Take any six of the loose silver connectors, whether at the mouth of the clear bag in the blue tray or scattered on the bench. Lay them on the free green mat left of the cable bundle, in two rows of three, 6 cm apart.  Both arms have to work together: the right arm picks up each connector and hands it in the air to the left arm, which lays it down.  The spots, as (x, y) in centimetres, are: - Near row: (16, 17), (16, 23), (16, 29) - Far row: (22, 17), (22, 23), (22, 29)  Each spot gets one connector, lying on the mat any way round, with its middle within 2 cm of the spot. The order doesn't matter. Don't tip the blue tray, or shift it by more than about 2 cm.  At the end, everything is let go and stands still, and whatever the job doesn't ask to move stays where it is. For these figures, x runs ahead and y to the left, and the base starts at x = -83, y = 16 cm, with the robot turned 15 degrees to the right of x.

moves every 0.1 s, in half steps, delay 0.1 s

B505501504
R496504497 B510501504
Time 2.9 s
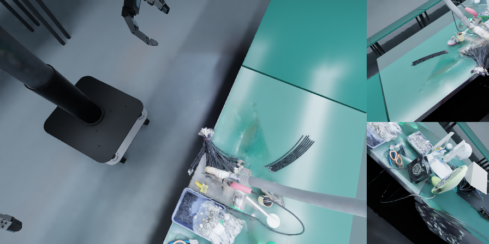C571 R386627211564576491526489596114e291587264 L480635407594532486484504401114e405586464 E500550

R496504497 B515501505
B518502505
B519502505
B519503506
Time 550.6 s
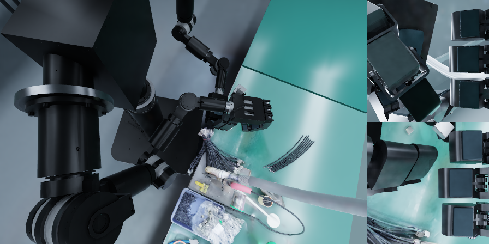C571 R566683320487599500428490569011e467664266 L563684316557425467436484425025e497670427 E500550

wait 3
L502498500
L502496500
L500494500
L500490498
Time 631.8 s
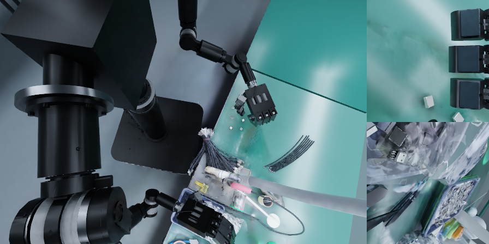C571 R528717201515580443464559572112e431665201 L584714328502599512582505444023e505663406 E500550

R500500500
hold
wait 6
R501500506500494500500
R502500510500490500500
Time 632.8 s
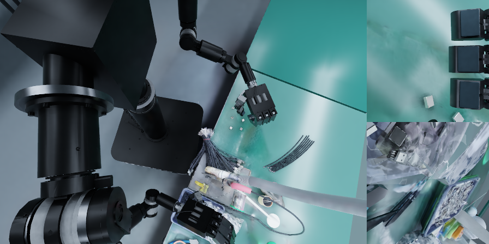C571 R528717201516580443463559572112e431664200 L584714328502599512582505444023e505663406 E500550

R502500510500488500500
R502500512500486500500
R501500512500486500500
R500500510500486500500
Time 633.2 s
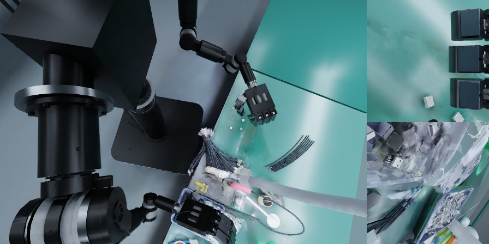C571 R529717203521581445457559568112e431663197 L584714328502599512582505444023e505663406 E500550

R500500510498486500500
R498500511498484500500
R498500511500482500500
R498500509500484500500
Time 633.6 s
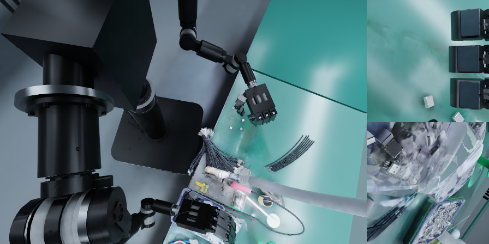C571 R529717206528580447449559563112e431661193 L584714328502599512582505444023e505663406 E500550

R498500509500484500500e488490490
R498500509500486500500e486492493
R497500507498490500500
R497500505498490500500
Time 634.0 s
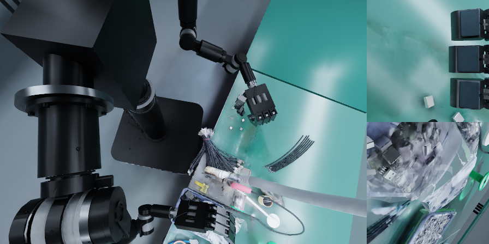C571 R528717208534581451442559557112e430659190 L584714328502599512582505444023e505663406 E500550

R495500505500490500500
R496500503500492500500
R496500503500492500500
R497500505500492500500
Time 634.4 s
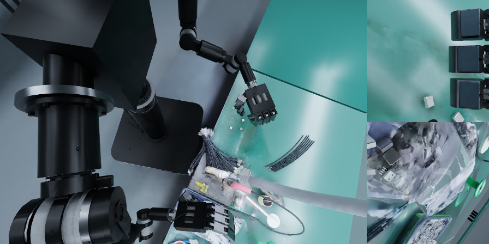C571 R527717209537581454438558552112e429657188 L584714328502599512582505444023e505663406 E500550

R497498505500492500500e492496500
R496498503500494500500e490496500
R496500503498494500500
R497502505500494500500
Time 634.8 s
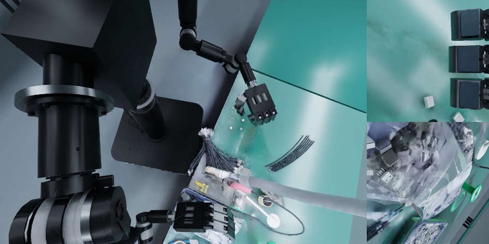C571 R527717210539580456436559549112e429656187 L584714328502599512582505444023e505663406 E500550

R496506503500494500500
R496504503500494500500
hold
R498500502500496500500
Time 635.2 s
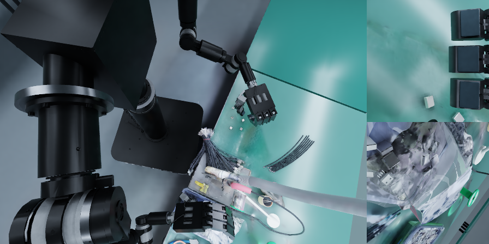C571 R527717211541580457434559547112e429656186 L584714328502599512582505444023e505663406 E500550

R497500505500494500500
R497498505500492500500
R496498503500492500500
Re492498502
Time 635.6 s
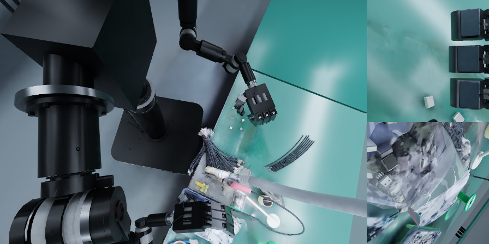C571 R526717212543580459432559544112e429655185 L584714328502599512582505444023e505663406 E500550

Re491500506
hold
hold
hold
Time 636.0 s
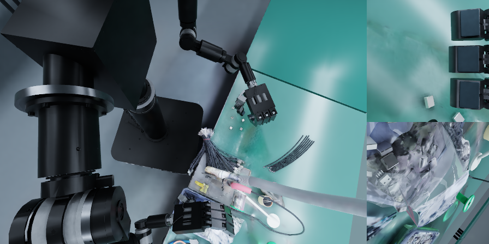C571 R526717212544580460431559542112e429654185 L584714328502599512582505444023e505663406 E500550

hold
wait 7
R500492500
R500486500
R496482499504510501496
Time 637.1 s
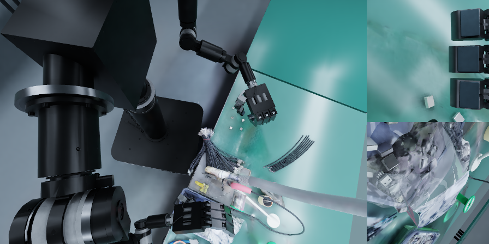C571 R526717212544581460431558542112e428654185 L584714328502599512582505444023e505663406 E500550

R491480498508520500500
R485490499515534501492
R479500498521546504491
R476504501525550503492
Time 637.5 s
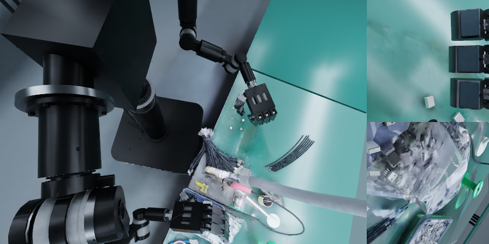C571 R524714211535584458440554560097e424656189 L584714329502599512583505444023e505663406 E500550

R478502501525552503490
R478502503525552503493
R478502501525550503491
R482504502523550503492
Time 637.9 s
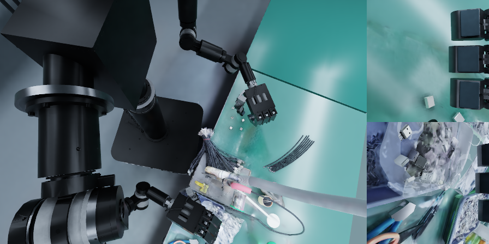C571 R519714211517592464468540586076e419663206 L584714328502599512582505444023e505663406 E500550

R486506503523552501490
R494510509525552501492
R498512511525550501490
R500512510523550501493
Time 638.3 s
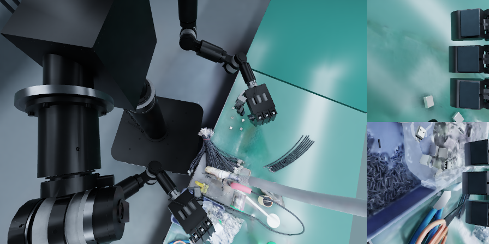C571 R516715211504597477504523597055e423668226 L584714328502599512582505444023e505663406 E500550

R500512510523552503490
R502510512525552503492
R502510510523550501491
R502514510518542500496
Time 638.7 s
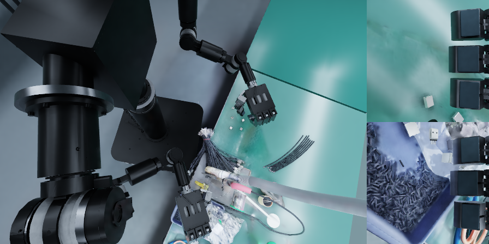C571 R516718213496600494541507591034e436671244 L584714328502599512582505444023e505663406 E500550

R502518508516536501493
R501518504511520502500
R501516504502506502500
R500508502
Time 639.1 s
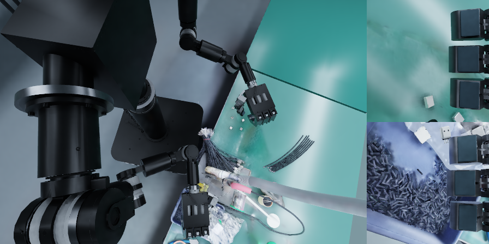C571 R516722214494600504559500581027e447670252 L584714328502599512582505444023e505663406 E500550

hold
hold
hold
R498508498502514500500
R497516496504528499500
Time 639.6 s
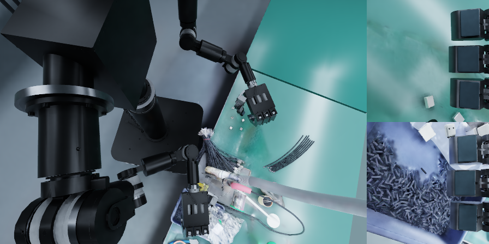C571 R516723214494600505562500578027e449670253 L584714328502599512582505444023e505663406 E500550

R500518498504518499500
R500516502504504497500
R500514500
R500512500502500500500
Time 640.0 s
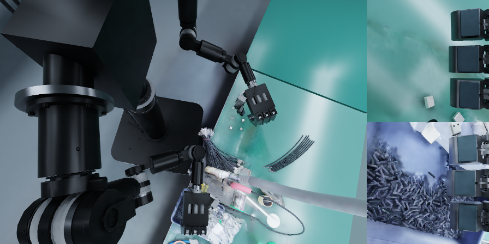C571 R516726214496600508568497573027e454669256 L584714328502599512582505444023e505663406 E500550

R500508500
R500506500
hold
hold
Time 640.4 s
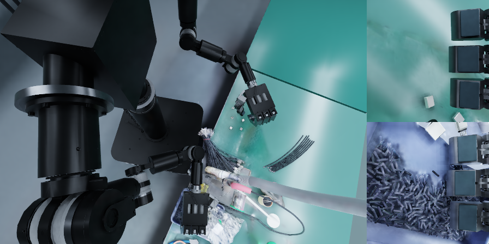C571 R516728214496600508568497573027e454669256 L584714328502599512582505444023e505663406 E500550

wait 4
R500500502500498500494
R500502502500496500494
R500504502
R500506502502500498500
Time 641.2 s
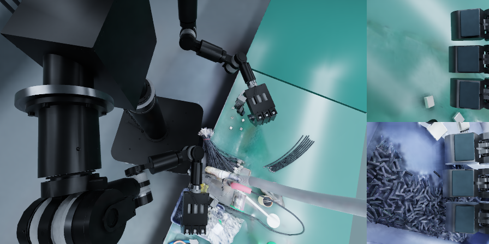C571 R516729214496600509568497574020e454669256 L584714328502599512582505444023e505663406 E500550

R500506502503500495500
R500504502
R500504500502498500500
hold
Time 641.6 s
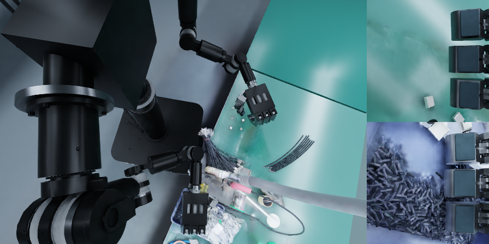C571 R516729214498600510568494573020e454669255 L584714328502599512582505444023e505663406 E500550

hold
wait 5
R501504504504500497494
R501506504505500497494
R501504504505498497500
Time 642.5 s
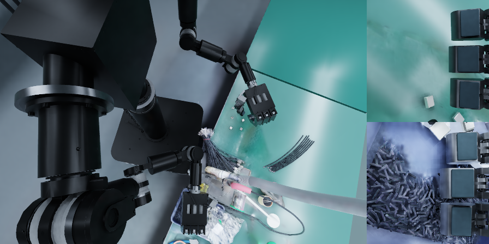C571 R516730214499599511568492573012e453669255 L584714328502599512582505444023e505663406 E500550

hold
R500504502504500497500
R500504502505500497500
hold
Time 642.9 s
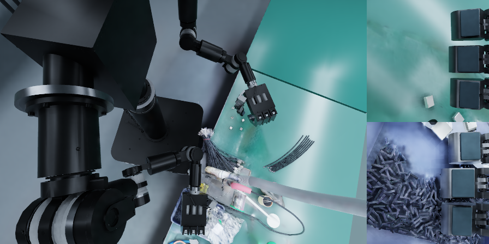C571 R516730215502599514568488573012e452669255 L584714328502599512582505444023e505663406 E500550

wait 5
R500498500
R500496500498498500500
R500492500496498501500
R500488500496498503500
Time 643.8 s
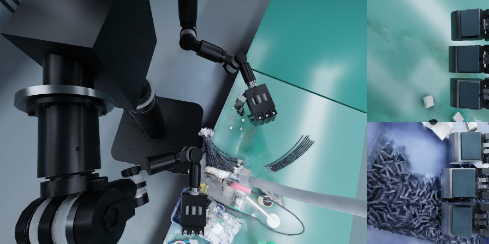C571 R516730215503599515567487573012e451669255 L584714328502599512582505443023e505663406 E500550

R500482500496500503500
R500478500496500503500
R500478500496500503500
R500480500495500503500
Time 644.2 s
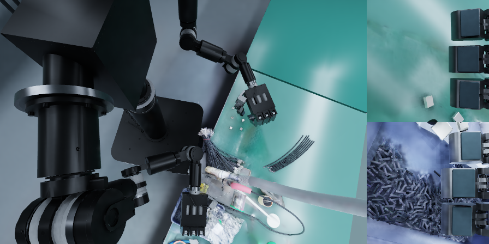C571 R516727214499599512567491573012e451669255 L584714328502599512582505443023e505663406 E500550

R500486500
R500490500
R500494500
hold
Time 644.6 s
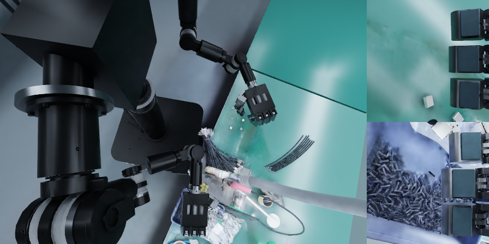C571 R516724214499599511568493573012e451669255 L584714328502599512582505443023e505663406 E500550

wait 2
R495490503 L500486502500500498512
R491480508 L498470502500500498512
R482462520500488500500 L490466510504508479506
R474446532502478500500 L480464521505516458500
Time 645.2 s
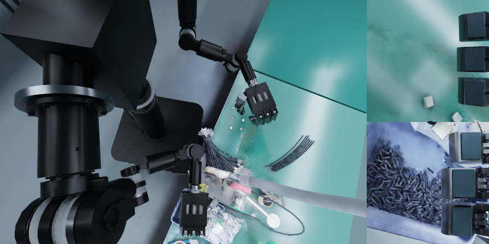C571 R515720216498599510566493575012e448669255 L584711329507599513582502443037e503664408 E500550

R472440543502462500500 L469472527505520448500
R474438550504448499500 L465480530506520441500
R470438553504444497500 L465480530508520441500
R471438555502444498500 L464480532508522443500
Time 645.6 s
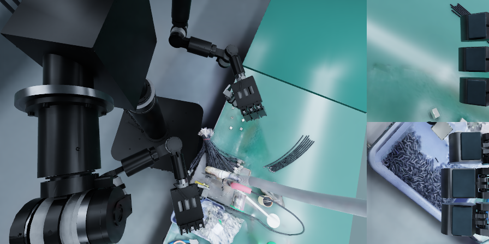C571 R509707226495599512540491591012e428668249 L578704335549586514567474431038e492668416 E500550

R478444562502444500500 L464482532508522443500
R488446568502442500500 L466482532506522441500
R505454583502442500500 L466482532506522441500
R519460598500442500500 L466482532508522441500
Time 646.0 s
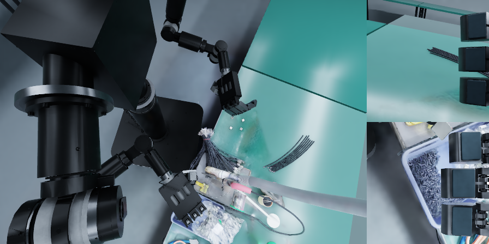C571 R506695240491599510498490599012e411664237 L571699341584554507537453420038e483670428 E500550

R526462603500442500500 L475484516508522441500
R528462602500444500500 L484488501508522441500
R534466601502444500500 L495490487508522441500
R542470602502444500500 L503492477508520441500
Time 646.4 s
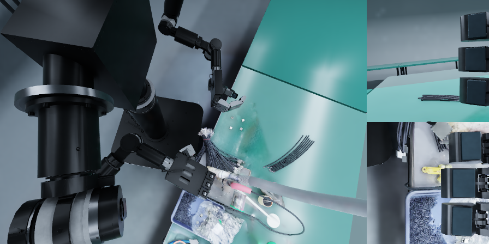C571 R511687262487599505456490589012e411664232 L567694343599508493498449414038e480671438 E500550

R558480600500448500500 L504492473506520442493e528502496
R570486600502450500500 L504492473509522443493
R579486594503462504500 L506492472509522443500
R585486586502474508500 L507490474508522439500
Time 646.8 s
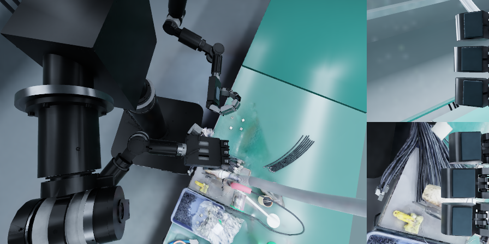C571 R524683283486599499426490566012e422668234 L568692337590464476463463415032e487672439 E500550

R591486581503492516500 L507492474508520439495
R595486574503506522500 L509492474508520441495
R597482574501510522500 L505492466507516454500
R597480574499510523500 L500494459505512464500
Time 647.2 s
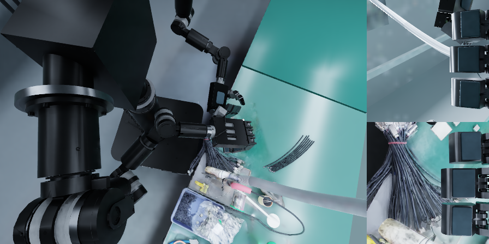C571 R547681301471596498426479564012e448667259 L569690330558429460438494422026e497671437 E500550

R586486570500508518500e631454571 L492496451503506483500
R577490564501508514500e619452542 L486500444
R558500551498508509500 L485488456
R541506549498508500500 L490480471
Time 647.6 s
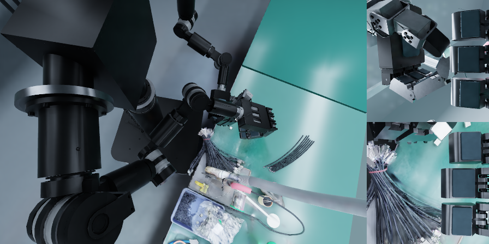C571 R562680313460592499432471568012e469660272 L566690321551426457436499424026e499671432 E500550

R526506535 L493482485
R517504523500502500500e534488497 L496484493
R509502512e527496490 L497490496
R504498499
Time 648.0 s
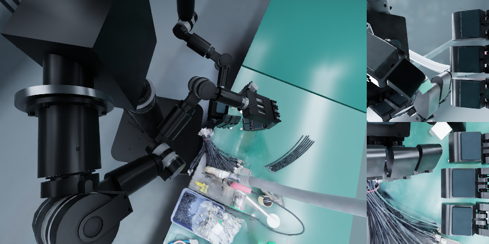C571 R566681320460592501435471570012e476655276 L565686318551425458436499423026e498670431 E500550

hold
hold
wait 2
L500498498
L500494498
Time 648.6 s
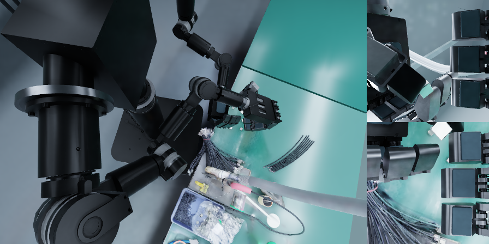C571 R567681320460592501435471570012e477655275 L565686318551425458436499423026e498670431 E500550

L501486496
L499482494
L497484495
L497486495
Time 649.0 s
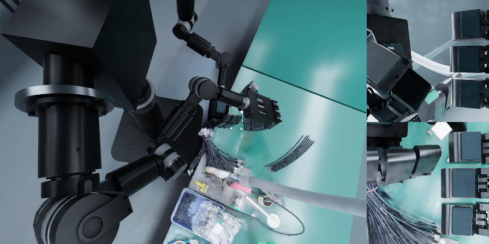C571 R567681320460592501435471570012e477655275 L565683317552425458436499423026e498670431 E500550

L497490496
L500494498
hold
hold
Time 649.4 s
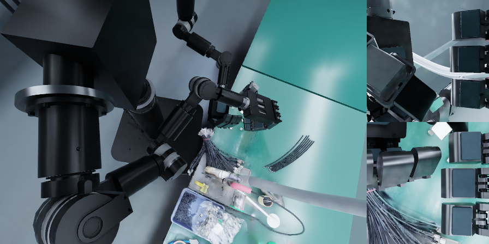C571 R567681320460592501435471570012e477655275 L565682317552425458436499423026e498670430 E500550

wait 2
L500496498
L498494498
L497492496
L497490496500498500500
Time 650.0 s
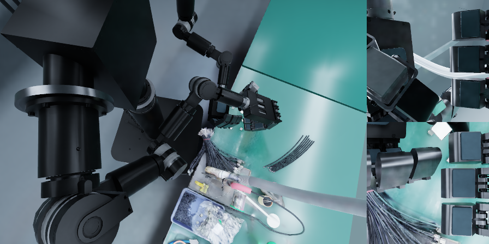C571 R567681320460592501435471570012e477655275 L565681316552425458436499423026e498670430 E500550

L497492496
L498494498
hold
hold
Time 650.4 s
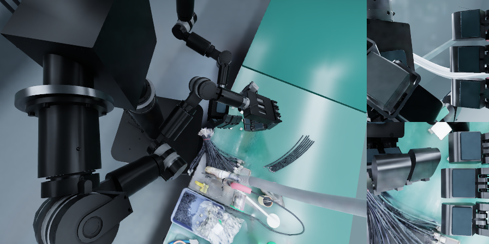C571 R567681320460591500435471570012e477655275 L564680316552426458437500423026e497670430 E500550

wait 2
L500502500
L500504502
L502504502
hold
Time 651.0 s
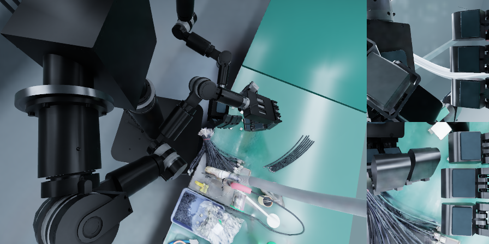C571 R567681320460591500435471570012e477655275 L564680316552425458436500423026e497670430 E500550

L500502500499496506500
L500500500499492513500
L498500500499492516500
L498500500499492516500
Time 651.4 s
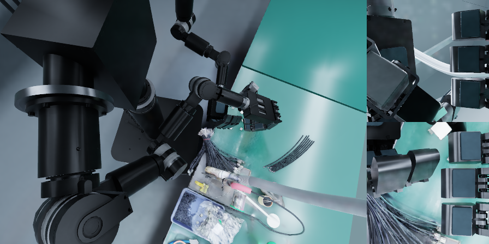C571 R567681320460591500435471570012e477655275 L564680316558429460439495421026e495671430 E500550

L498500498500494508500
L498498498
hold
L500498498
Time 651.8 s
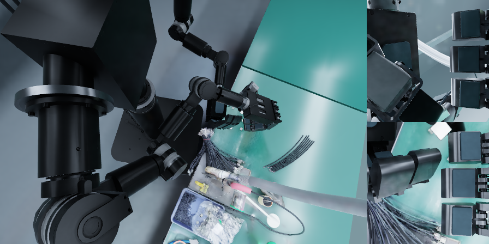C571 R567681320460591500435471570012e477655275 L564679316563432463443491419026e493671429 E500550

hold
hold
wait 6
L500500502500504498500
L500502502497508495500
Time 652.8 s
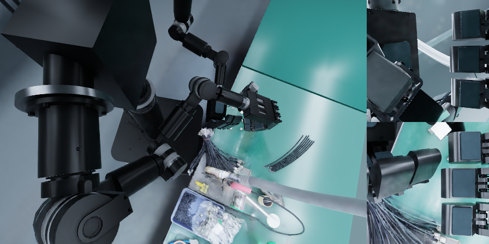C571 R567681320460591500435471570012e477655275 L564679316563432462442492419026e493671429 E500550

L500504502497508495500
hold
hold
L500498500
